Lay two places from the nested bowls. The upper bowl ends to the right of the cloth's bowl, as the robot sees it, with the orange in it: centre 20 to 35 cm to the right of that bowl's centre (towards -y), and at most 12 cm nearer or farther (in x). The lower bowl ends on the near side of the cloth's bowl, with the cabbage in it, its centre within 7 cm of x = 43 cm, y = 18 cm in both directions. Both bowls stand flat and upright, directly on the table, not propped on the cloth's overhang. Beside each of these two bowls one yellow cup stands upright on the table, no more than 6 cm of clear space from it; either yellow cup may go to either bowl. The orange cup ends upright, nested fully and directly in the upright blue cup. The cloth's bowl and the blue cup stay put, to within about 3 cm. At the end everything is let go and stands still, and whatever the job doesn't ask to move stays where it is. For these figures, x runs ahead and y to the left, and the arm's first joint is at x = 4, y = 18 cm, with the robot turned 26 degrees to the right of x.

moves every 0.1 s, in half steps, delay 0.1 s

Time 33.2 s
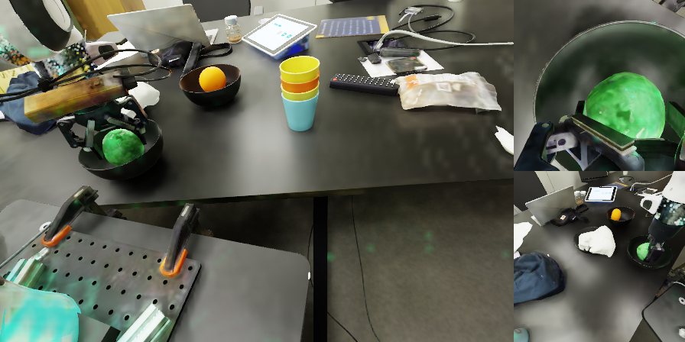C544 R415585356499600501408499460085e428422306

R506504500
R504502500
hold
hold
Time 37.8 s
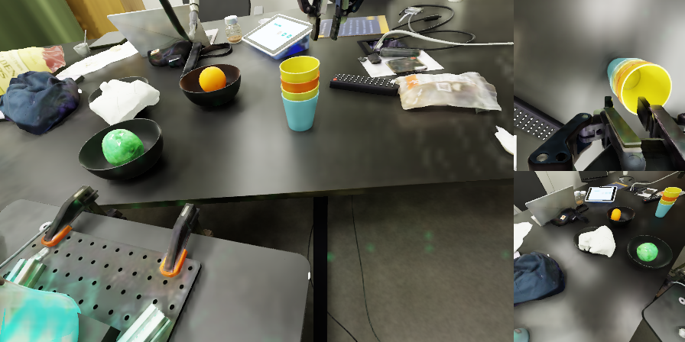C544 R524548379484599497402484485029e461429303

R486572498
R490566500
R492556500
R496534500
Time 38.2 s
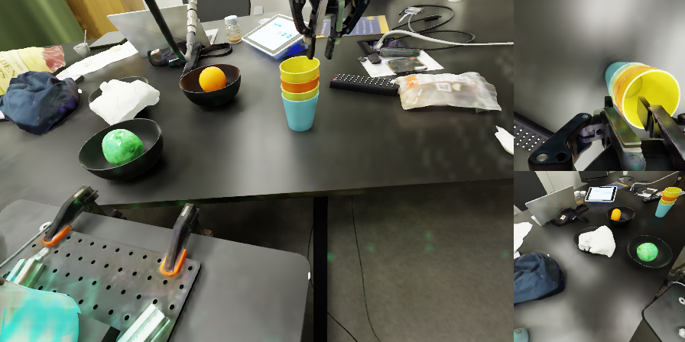C544 R522556378483598496403482485029e463431305

R498516502504500496500
R498506502504500496500
R500502502504500496500
R500500502504500496471
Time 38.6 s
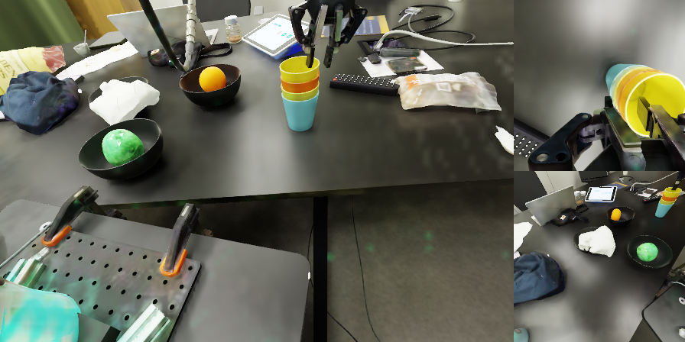C544 R522559378483598495403482485029e464432306

R500498502504500496470
R498500502504500496473
R496498500504500496483
R494498498502500498493
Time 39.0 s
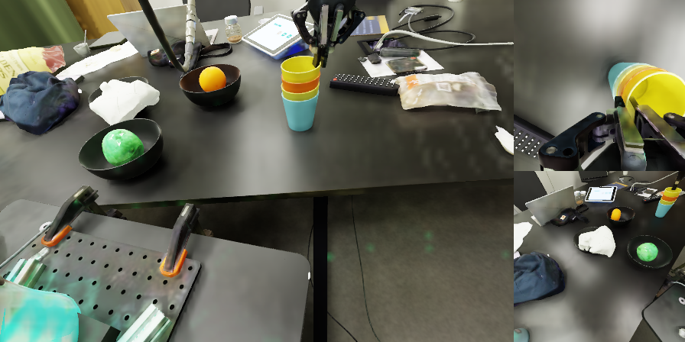C544 R523559379484599497402484485004e464432306

R492498498
R492486494
R490474494
R492456492
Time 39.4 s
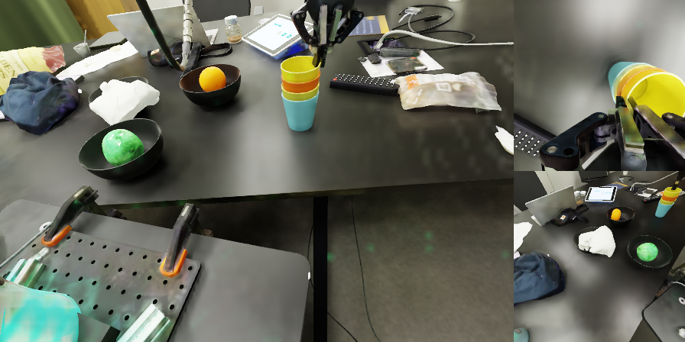C544 R522559378484599497402484485003e463431305

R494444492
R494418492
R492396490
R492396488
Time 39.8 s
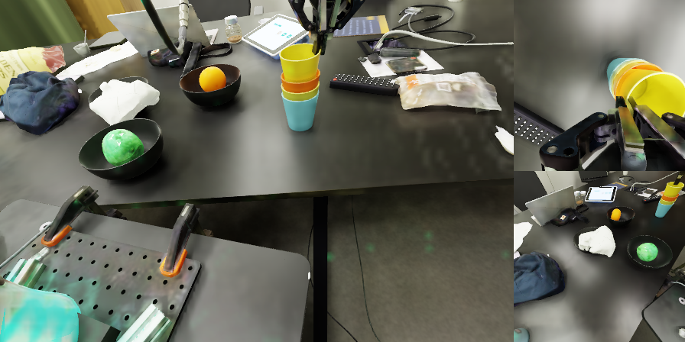C544 R522550379486599499402486484003e460428302

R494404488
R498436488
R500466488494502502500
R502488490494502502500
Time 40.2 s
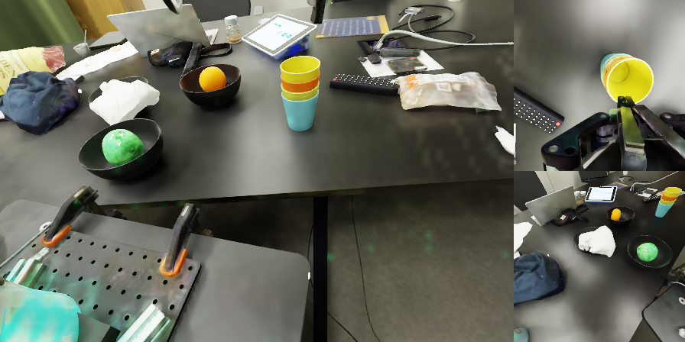C544 R521538379486599500402486483000e457424299

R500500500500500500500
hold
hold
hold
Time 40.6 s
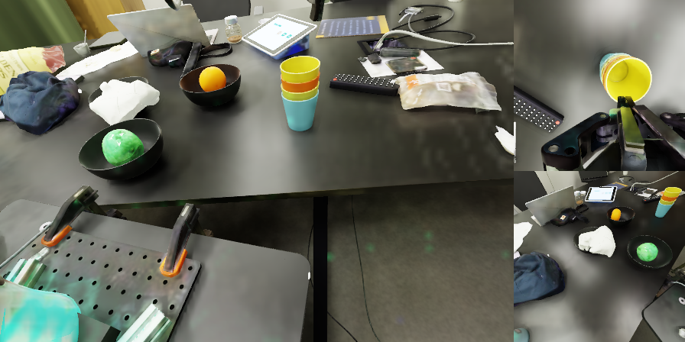C544 R520538379486599500402486483000e456423298

R504498500
R504498500
R506514498500500500530
R510530498498502500530
R512552498496502502527
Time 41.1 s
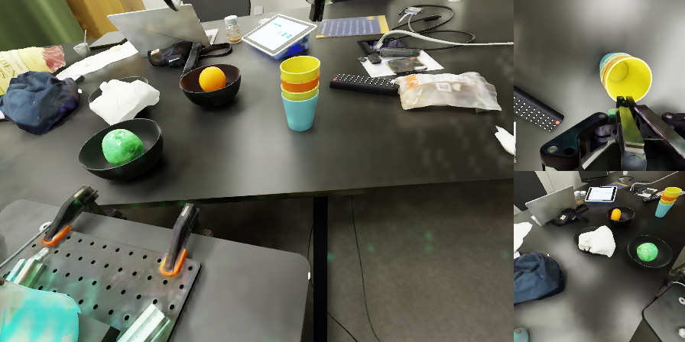C544 R521539379486599501402486483012e457424299

R516570500496502502517
R516584502494502502508
R516588502
R512580504
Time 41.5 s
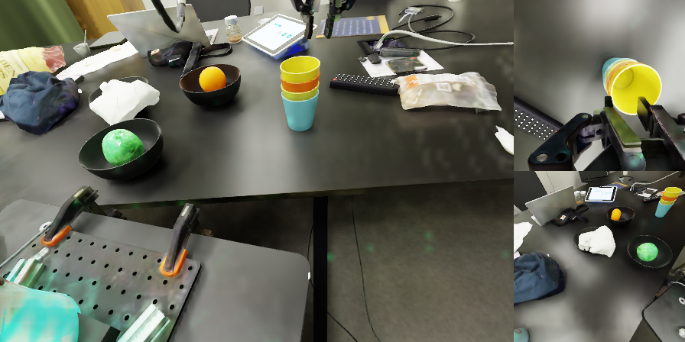C544 R521549378485599499402485485029e460427301

R510570506
R506554506
R504542506
R504528506
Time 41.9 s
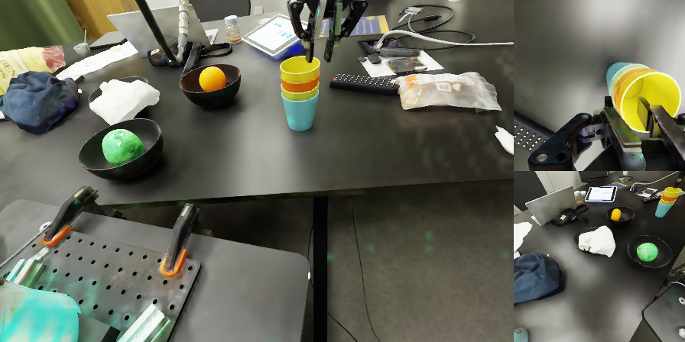C544 R522558378485599498402485485029e462430304

R504516506
R506510504
R506508504
R506506504498500500470
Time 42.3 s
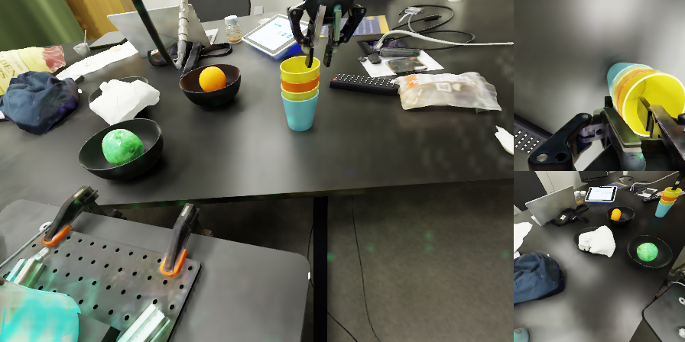C544 R522559378485599498402485485029e463431305

R506504504498500500470
R506504504498500500473
R506502504498500500483
R506502504498500500493
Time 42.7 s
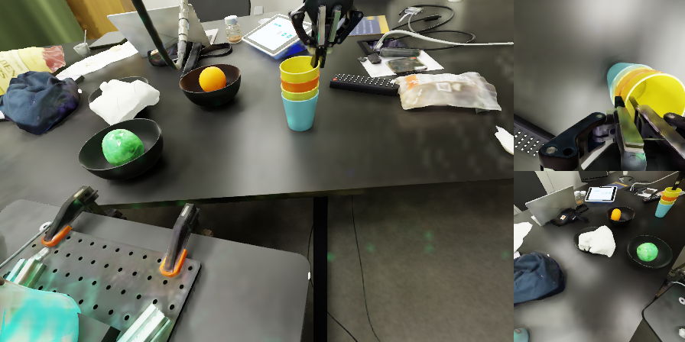C544 R522559378485599498402485485005e463431305

R506502504
R506502504
R506502504
R504502502
R504502502
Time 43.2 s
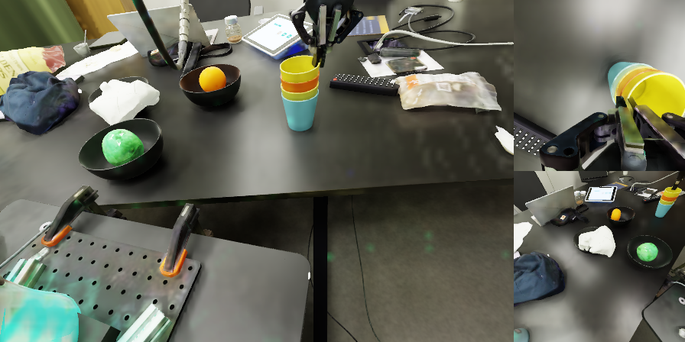C544 R522559378485599498402485485003e463431305

hold
hold
R500502496
R500502496
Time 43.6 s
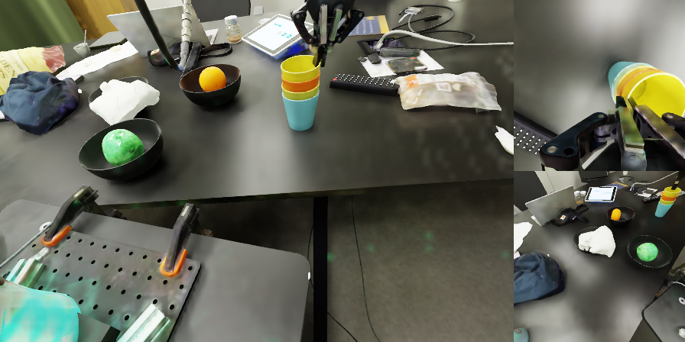C544 R522559379485599498402485485003e463431305

R500502496
R498502496
R498502496
R498502496
R498502496
R496488494
R496476494
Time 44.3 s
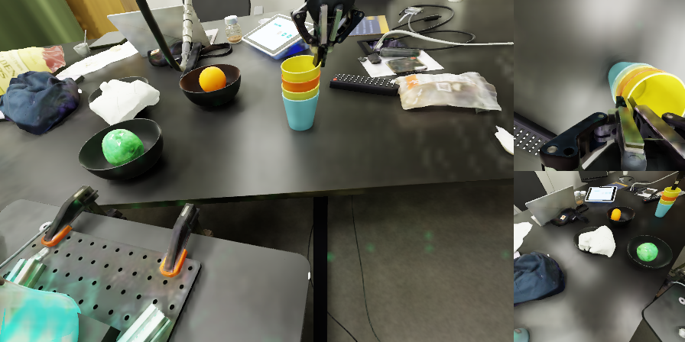C544 R522559379485599498402485485003e463432305

R494458492
R492442492
R494408494
R494378496
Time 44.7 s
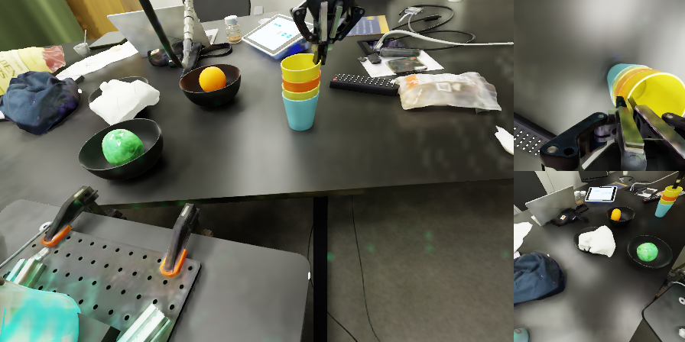C544 R522556378485599496402484485003e462430304

R494376496
R494386496
R494422494
R494454494
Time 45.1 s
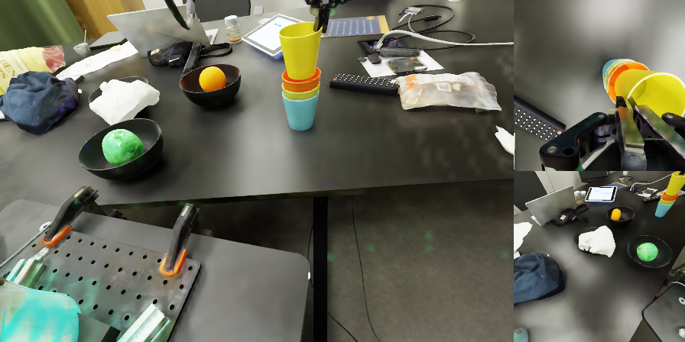C544 R522542378485599497402485485003e459426301

R494476494
R494484494
R496486496
R496486496
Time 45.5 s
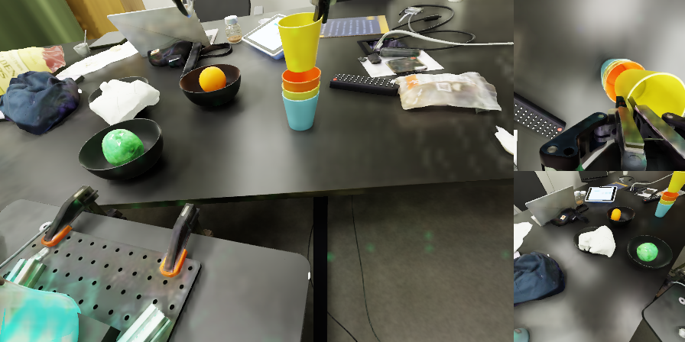C544 R522539378485599496402485485003e458425300

R494490498
R494494498
R494500498
R494504498
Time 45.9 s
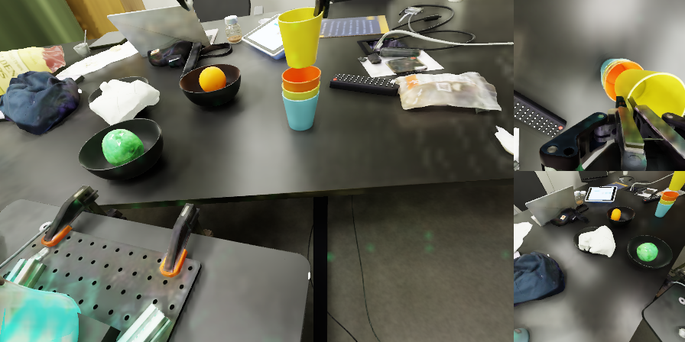C544 R522537378485599497402485485003e458424299

R496504500
R498502502
R500500504
R500500504
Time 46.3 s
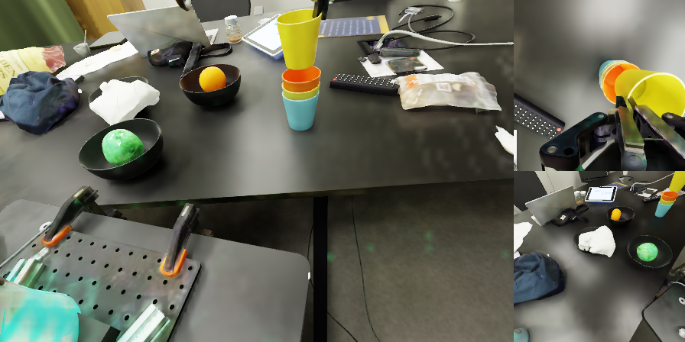C544 R522538377485599497402484485003e457424299

hold
hold
hold
hold
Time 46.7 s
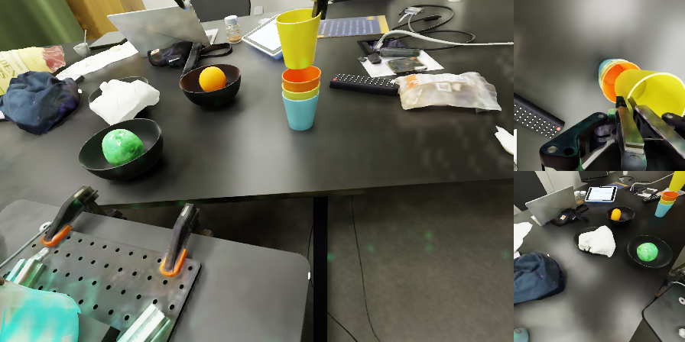C544 R521538377484599497402484486003e457424298

R482500497
R460500493
R416500486
R381498481
R349496474
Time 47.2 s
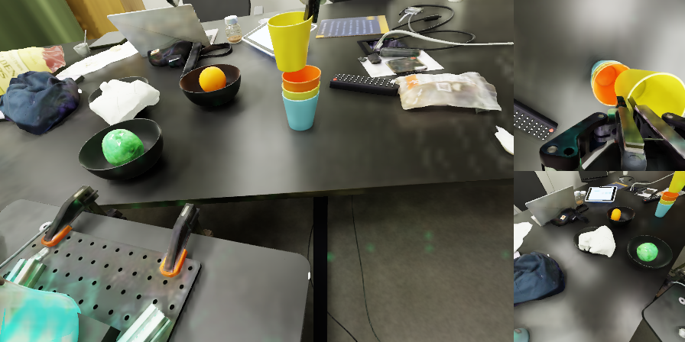C544 R513538376483599497403483485003e453421296

R331492467
R325490461
R327490457502502496496
R331498455502504494496
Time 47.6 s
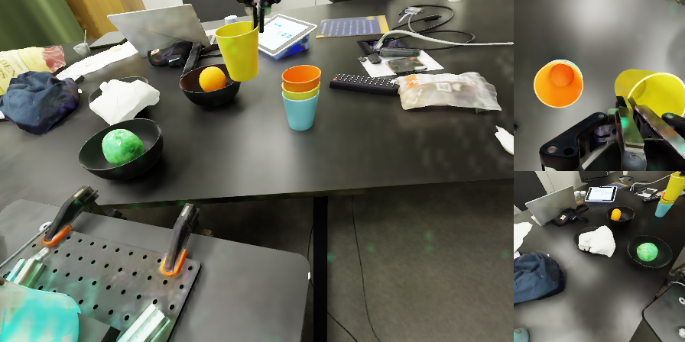C544 R491538373483598496403482484003e444416289

R337506457502504494496
R371540464504504494496
R403572473504504496496
R444602482
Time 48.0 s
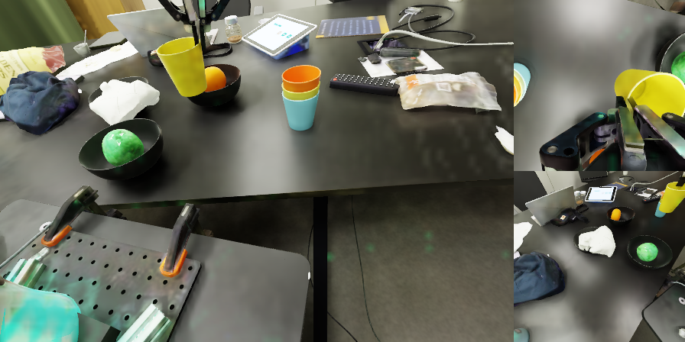C544 R466542366484599497403484484003e434412281

R474622493
R492632506
R498636514
R497618520
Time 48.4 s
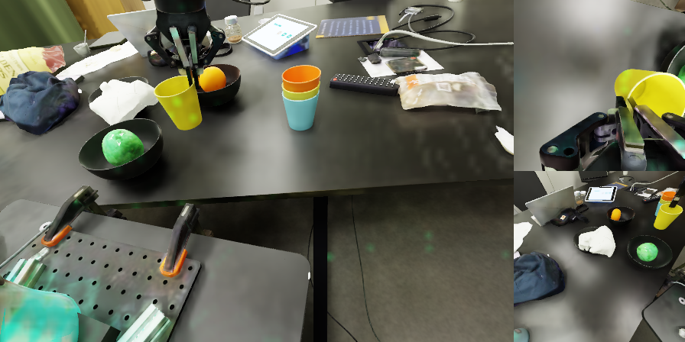C544 R463559363485599498402485486003e437414287

R495596524
R495570526
R495550528
R497530530
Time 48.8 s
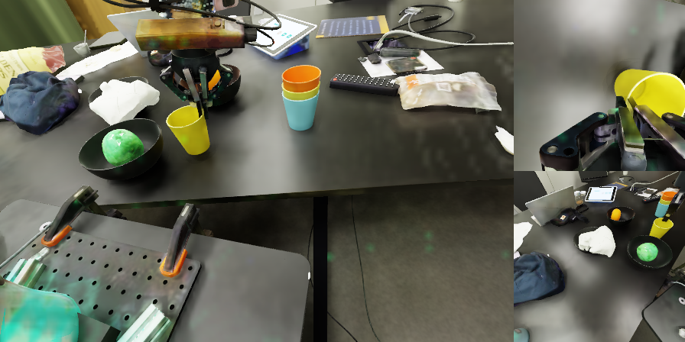C544 R463572362485599497402485487003e442418296

R497518530
R497510528
R497506526
R497504522502496500526
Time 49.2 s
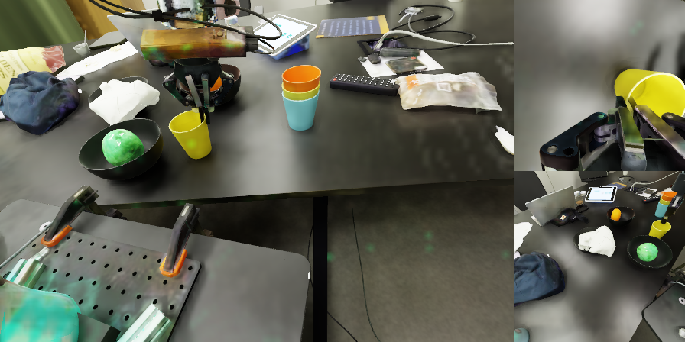C544 R463573362485599497402485487003e443419298

R497502520502496500526
R497502518502496500525
R498502516502496500515
R498502514500496500506
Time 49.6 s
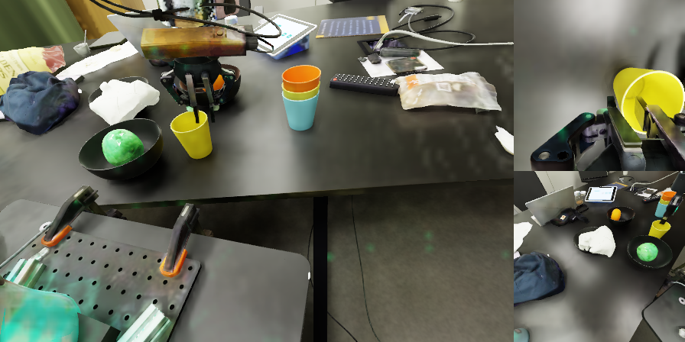C544 R463573363485599498402485486030e443419298

R498502514
R498504514
R498504514
R500504510
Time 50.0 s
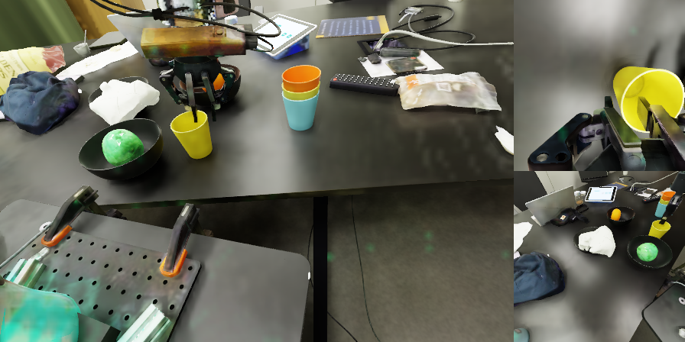C544 R462573364485599498402485486029e443419298

R500504506
R500504502
hold
hold
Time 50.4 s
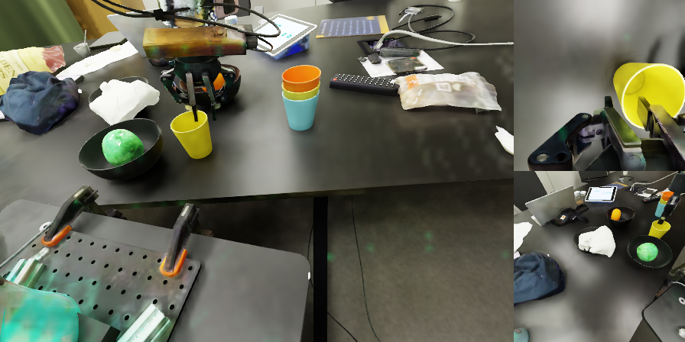C544 R462574365485599498402485485029e443419299

hold
hold
hold
hold
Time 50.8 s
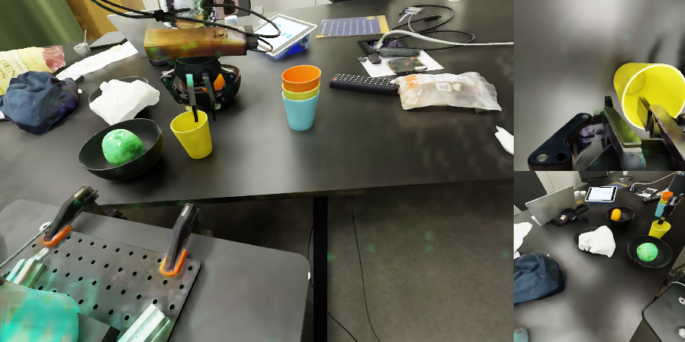C544 R462574365485599498402485485029e443420299

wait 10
R504476500
R508454500
R544426509
R580406518
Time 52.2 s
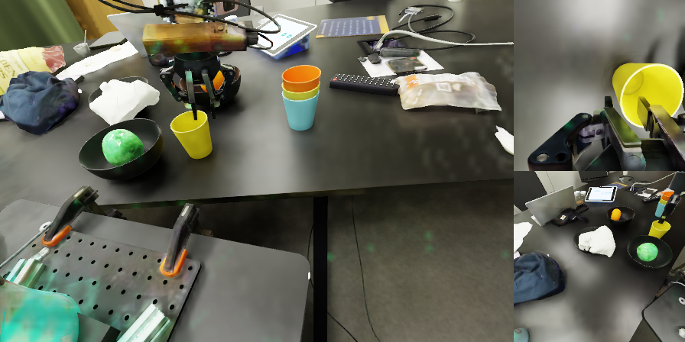C544 R463571365485599497403484484029e443419297

R617402525
R641408530
R655432534
R661454541
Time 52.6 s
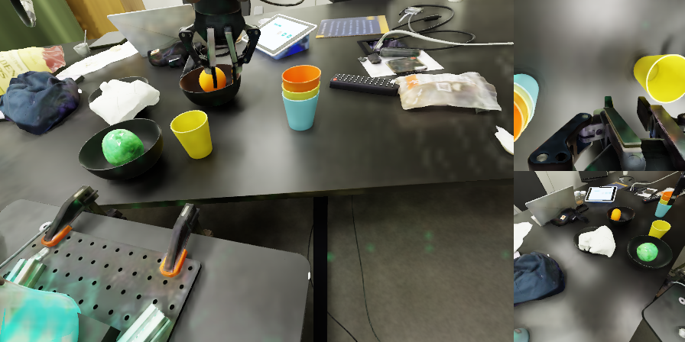C544 R479556368486599497402486487029e443416292

R665480545
R667502551
R663518555500494504500
R658526557500494504500
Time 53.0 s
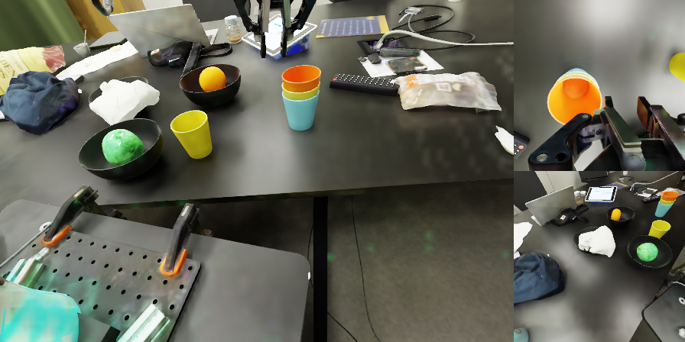C544 R503548372487599498402486487029e450419294

R629530552500494504500
R601528545500494504500
R559526536500494502500
R531522527500494502500
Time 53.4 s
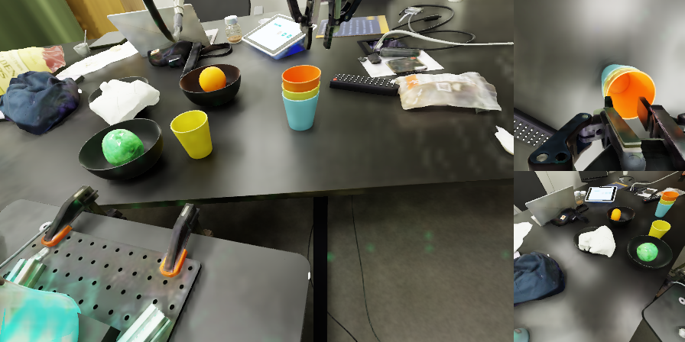C544 R523550377485599498402485488029e460427301

R511518520500494502500
R506514516500494502500
R504514514502494502500
R504514512502494500500
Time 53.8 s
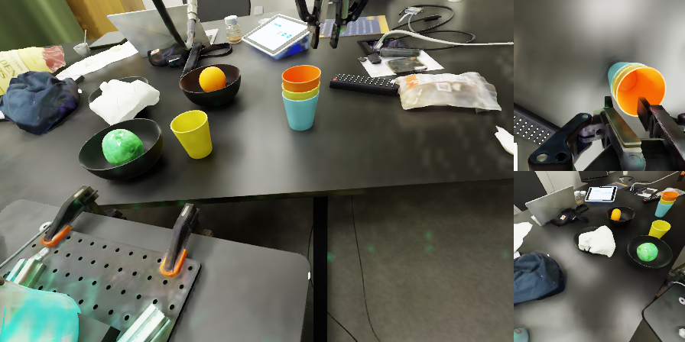C544 R524550378485599497402485487029e462429303

R502514510
R500512508
R500508508
R502502506
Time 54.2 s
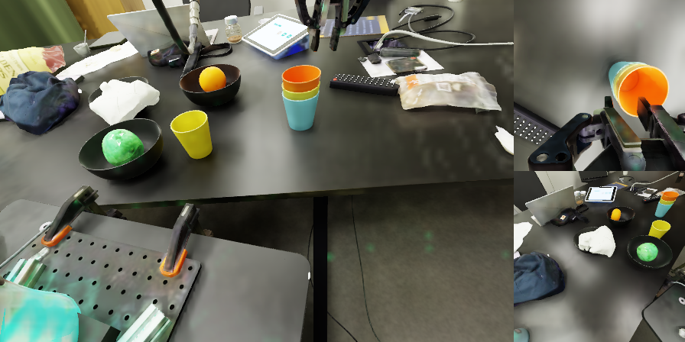C544 R524552379485599497402484485029e463430304

R502500504
R504498502
hold
hold
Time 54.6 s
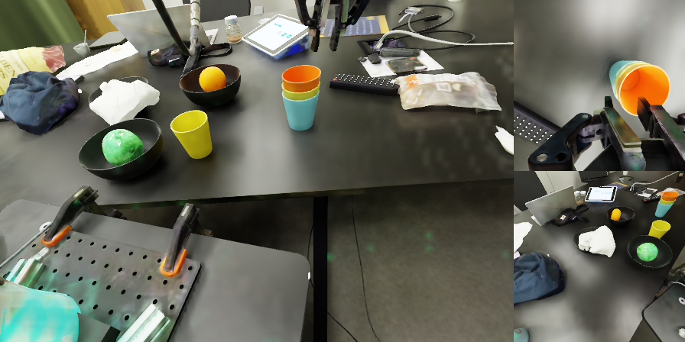C544 R525552379485599497402485485029e463430304

hold
hold
hold
R496500500
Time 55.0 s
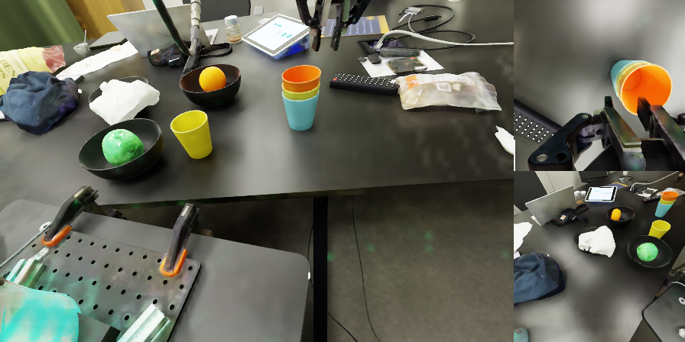C544 R525552379485599498402485485029e463430304

R496500498
R496500498
R496500496
R498500496
R498500496
R498500498
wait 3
R496516498
R496534498
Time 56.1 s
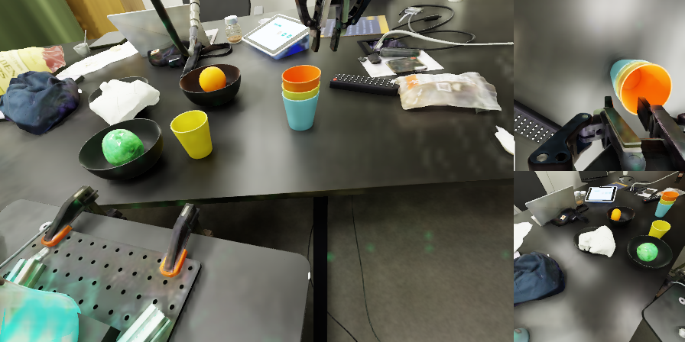C544 R525553379485599498402485485029e463430304

R492558498
R492576500
R492580502
R494578504
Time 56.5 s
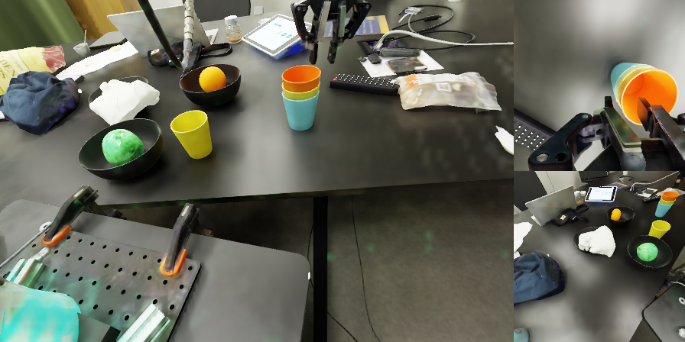C544 R523559378486599498402485485029e464432305

R496562506
R498548508
R498528508
R500516508
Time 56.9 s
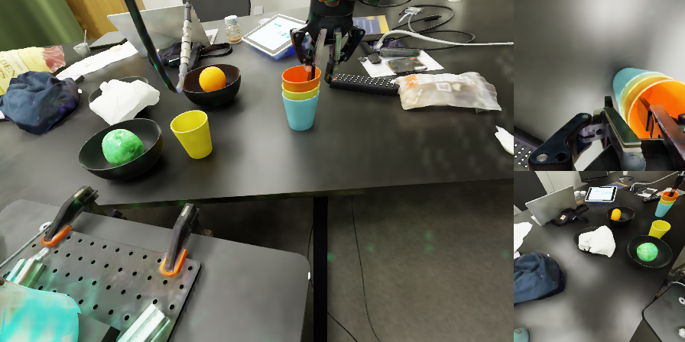C544 R523569378486599497402485485029e466435308

R500508508
R500506508
R500504508500500502470
R500502508500500502470
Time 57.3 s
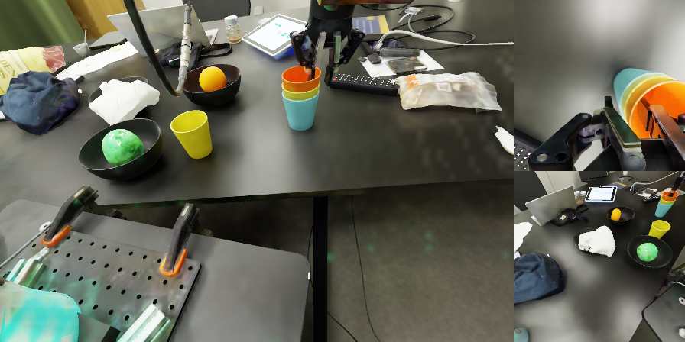C544 R523569378486599498402485485028e466435308

R500502508500500502473
R500502508500500502483
R500502508500500502493
R502502506500500502494
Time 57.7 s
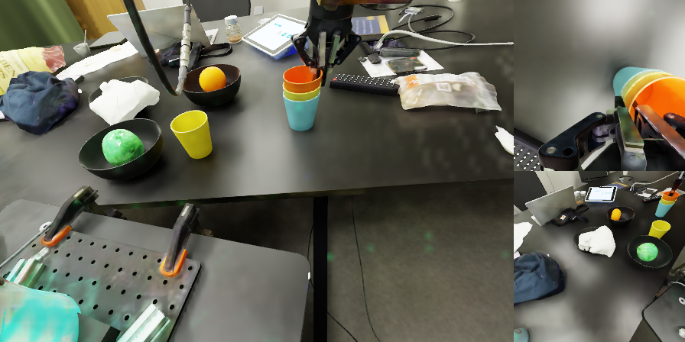C544 R522569378486599498402485485006e466435308

R500488504500500502494
R498476502
R498460498
R496446494
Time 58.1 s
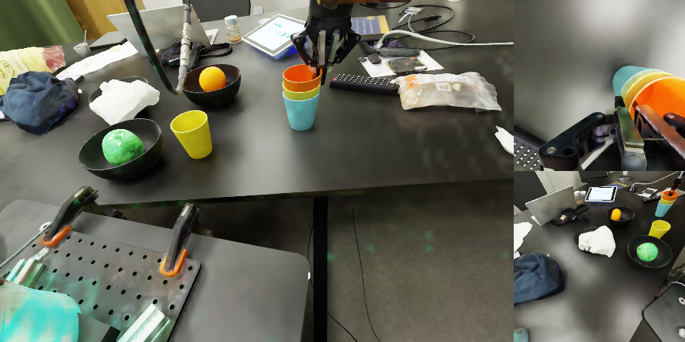C544 R523568379486599498402486485006e465435308

R494412492
R492384490
R492380488
R492390484
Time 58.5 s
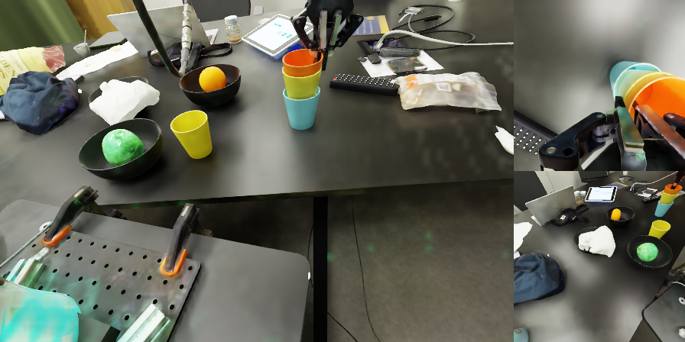C544 R523557380486599499402486484006e463431305

R493426482
R493458482
R495482482
R495490482
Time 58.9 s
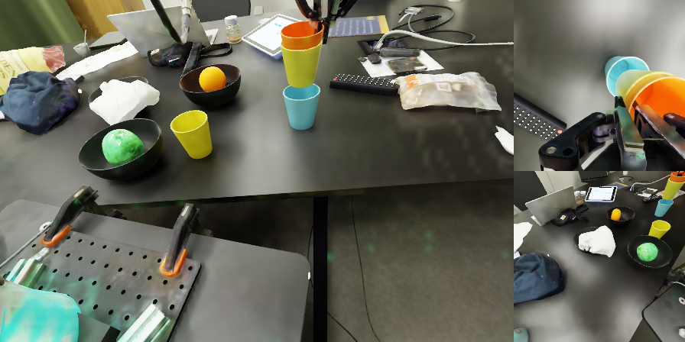C544 R523549380486599500402486484006e461428302

R494492484
R496492486
R496490490
R498490494
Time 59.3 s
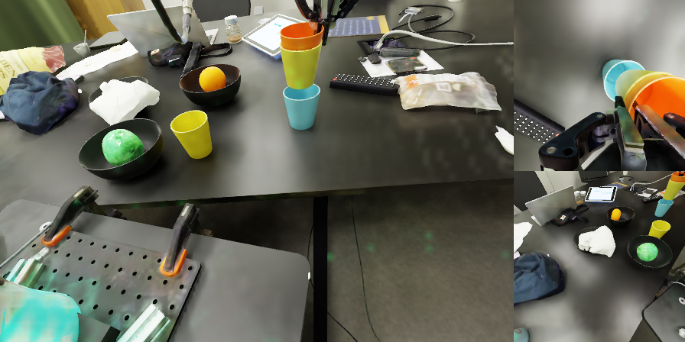C544 R522549379484599498402484484006e461428302

R498492496
R498496496
hold
R500504496
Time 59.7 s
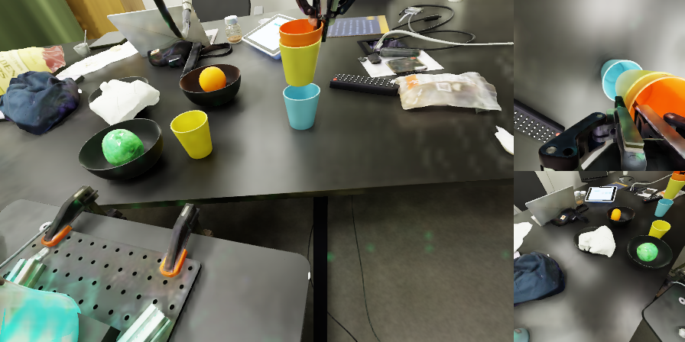C544 R522547378484599498402484485006e460427301

R500504496
hold
hold
hold
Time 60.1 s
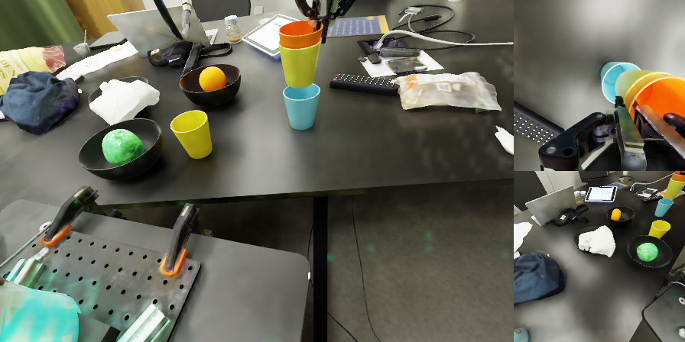C544 R522548378484599497402484485006e460427301

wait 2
R486500516
R469500529
R434498558
R408498581
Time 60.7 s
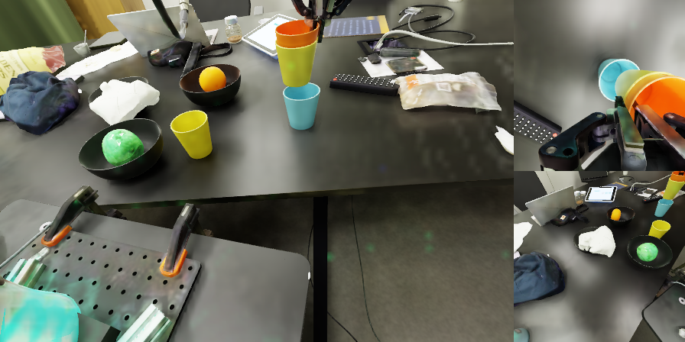C544 R519547380484599498402484485006e459427302

R385504599
R377510607
R403546591
R434582572
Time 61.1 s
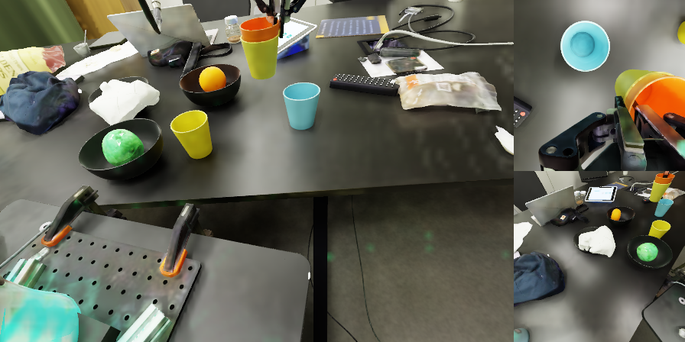C544 R498547395484599497403483485006e456428306

R473620547
R497644528
R509630518
R512608514
